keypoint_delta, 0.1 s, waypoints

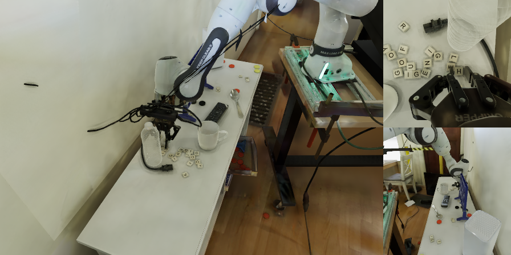R -126 807 747, -10 93 -36, -96 0 27, 31. Camera 825, -1 69 72, 100 1 0

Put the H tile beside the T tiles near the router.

R498501501503499499495499501
